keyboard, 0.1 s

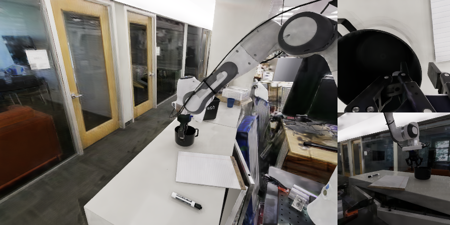R 94 495 788, 2 100 5, -32 5 -95, 37. Camera 565, 1 40 92, 100 -3 0

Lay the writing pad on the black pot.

> d1 r19 s1 x1
